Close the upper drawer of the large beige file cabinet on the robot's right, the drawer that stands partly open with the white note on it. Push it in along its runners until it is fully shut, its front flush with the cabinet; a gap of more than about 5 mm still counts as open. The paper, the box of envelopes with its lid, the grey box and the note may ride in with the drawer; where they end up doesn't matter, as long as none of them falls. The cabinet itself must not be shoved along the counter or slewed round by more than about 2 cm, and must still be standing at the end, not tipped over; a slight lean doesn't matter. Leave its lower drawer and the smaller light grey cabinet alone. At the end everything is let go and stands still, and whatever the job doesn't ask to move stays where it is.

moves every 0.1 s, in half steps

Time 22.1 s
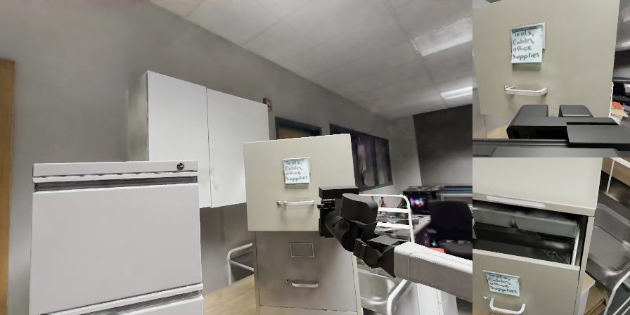C495 R562540437502475597600500498000

R507524535497510495500
R506526538497510495500
R505526534495508495500
R505526528495508495500
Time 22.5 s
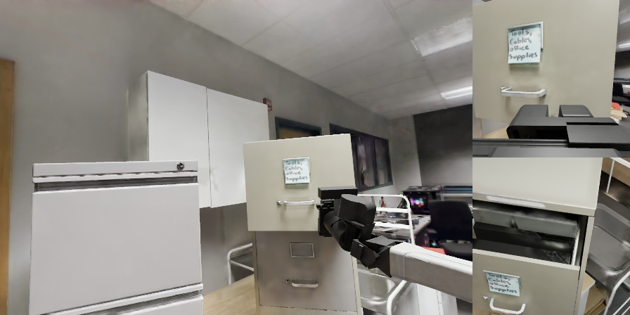C495 R562540439503474597600501497000

R505526526495508495500
R505526528495508495500
R505526528495508495500
R505526526495508495500
R505526528495508495500
R505526528495508495500
R505526528495508495500
R508526537495508495500
R511526549495508495500
R515526571495508495500
R521526587495506495500
R524526605495504495500
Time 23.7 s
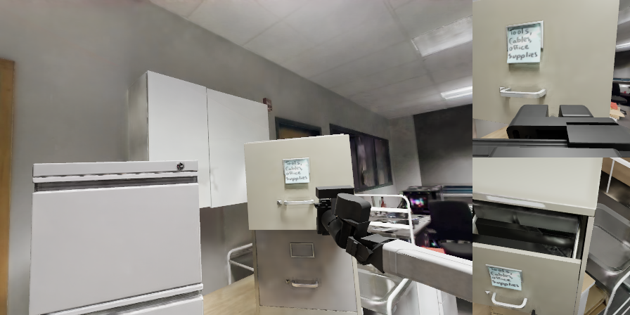C495 R563540444506475597600500494000

R526526615497502495500
R527526619
R527528619
R527528617
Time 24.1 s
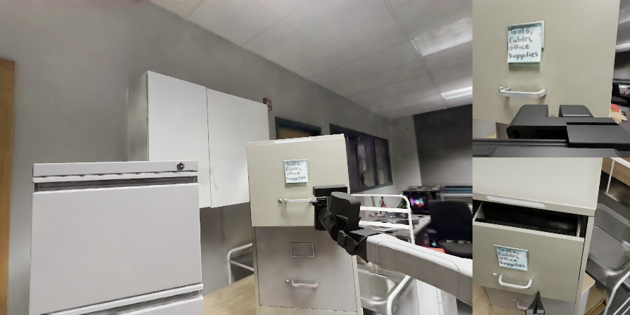C495 R567540459506475597600499493000

R527528609
R521530586
R518530576
R516530568
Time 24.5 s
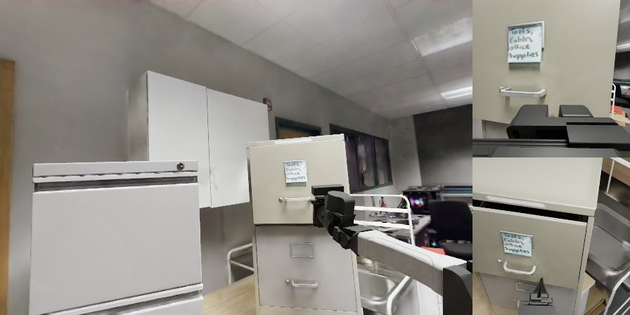C495 R569540469506475597600499494000

R516530566
R513530559
R514532554
R513532550
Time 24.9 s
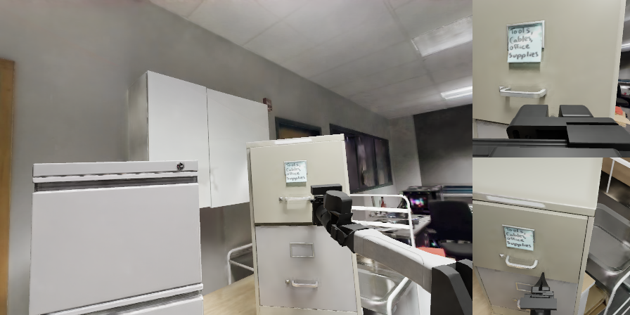C495 R570540473506475597600499493000

R513532550
R511532551
R512532546
R512532546
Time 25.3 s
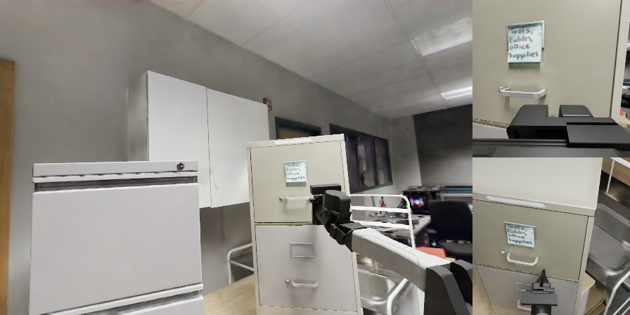C495 R571540476506475597600499493000

R512532546
R512532544
R511532541
R510532539
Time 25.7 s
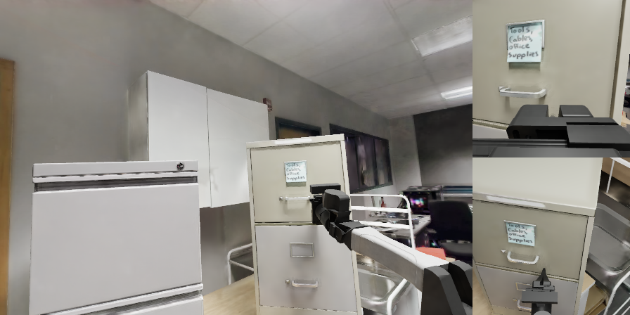C495 R571540477506476597600499493000

R510532539
R510532539
R510532539
R510532539
R510532539
R510534539
R503532512
R498534484
R491534457496500499530
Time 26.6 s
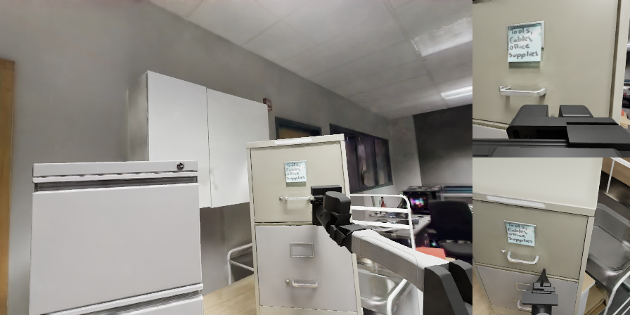C495 R571541476507475597600499493003

R484530432491500498530
R491510442496502501523
R488500441500502500540
R494512448498504499540
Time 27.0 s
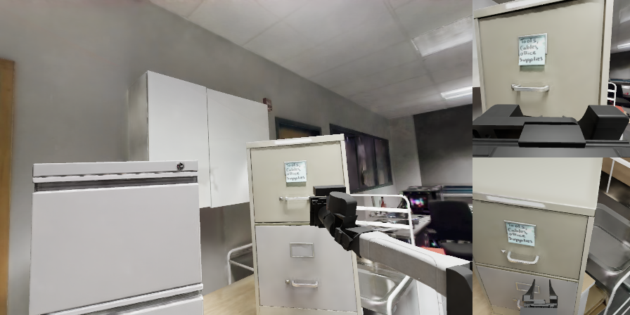C495 R569540466505474596600500495054

R492530453493504498530
R492534469491504496509
R495532474493504496500
R498530478493504496500
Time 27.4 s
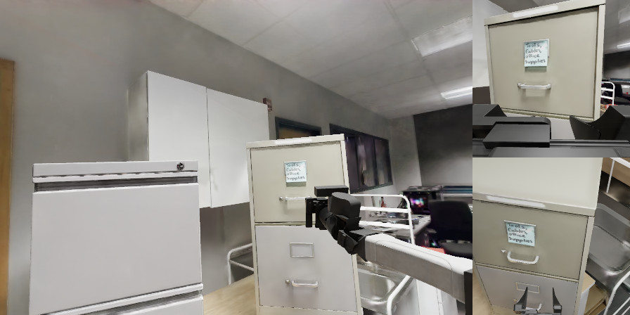C495 R568540460505474596600501495074

R498530478493504496500
R496526478493504496500
R497524480493504496500
R498526486495504495500
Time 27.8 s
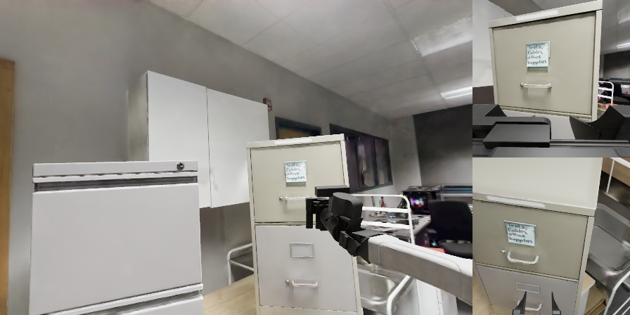C495 R567539456505474596600501495074

R498528486493504496500
R498532486493504496500
R497530488493504496500
R498530494493504496500
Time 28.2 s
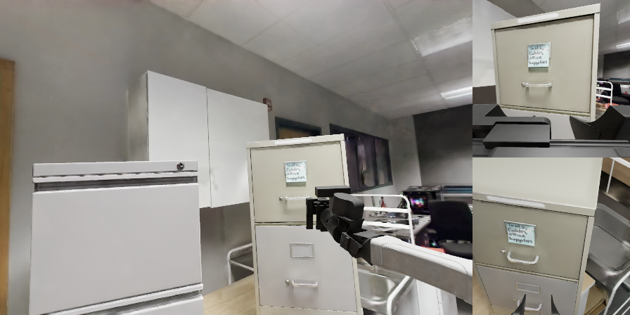C495 R566540454506474596600501494074

R501528498493504496500
R502530499493504496500
R502528499493502496500
R500528500493502496500
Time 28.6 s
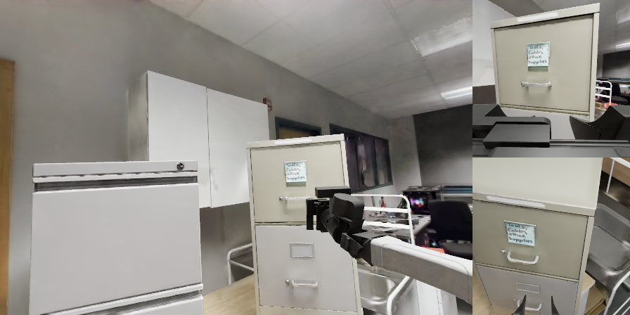C495 R567541454506475597600501494074

R500522500495502495500
R498516501
R500510500
hold
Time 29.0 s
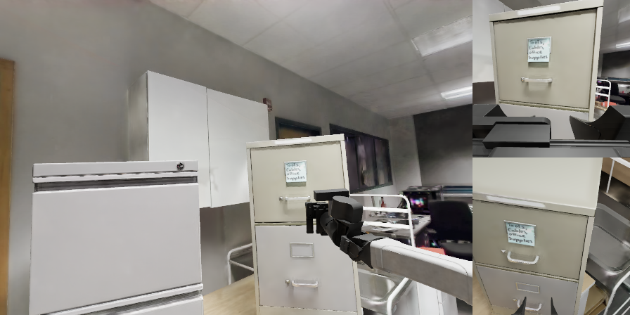C495 R566543454506477597600499493074

hold
hold
hold
hold
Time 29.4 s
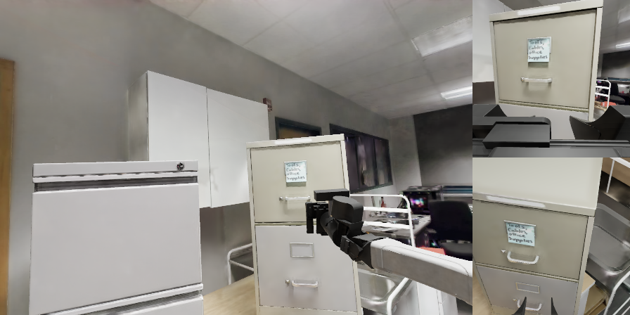C495 R567543454507476597600498493074

hold
hold
hold
hold
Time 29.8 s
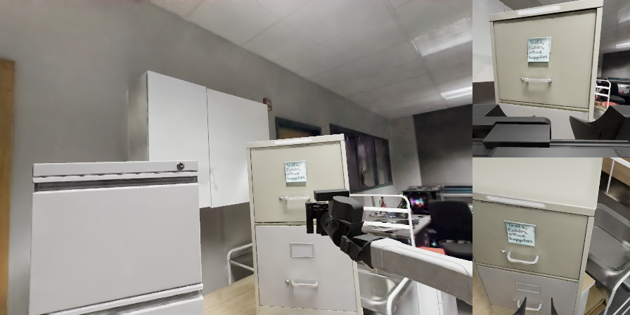C495 R567543454507477597600498493074

hold
hold
hold
hold
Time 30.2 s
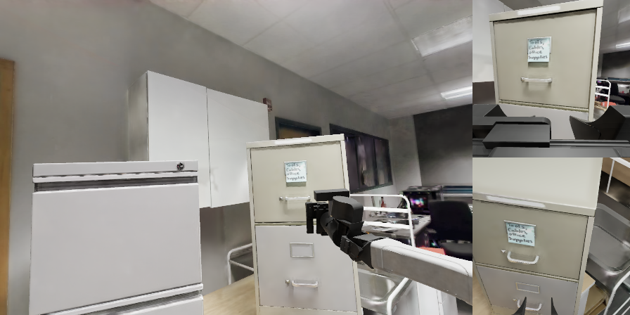C495 R567543454507477597600498493074

done
